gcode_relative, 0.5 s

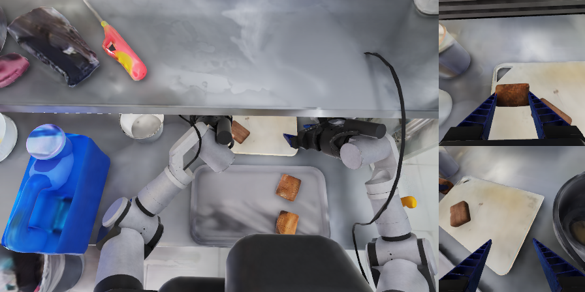R 522 -182 50, 55 45 -71, 47 -86 -18, 83. L 570 89 73, 73 0 -68, -1 -100 -1, 60. Camera 119 57 957, 35 1 -94, 2 -100 0

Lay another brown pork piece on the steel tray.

T1 G91 G1 X0.0 Y0.0 Z0.0 A0.0 B0.0 C0.0 S81.3
T2 G91 G1 X-8.0 Y-0.2 Z2.1 A-1.0 B0.4 C-2.9 S55.4
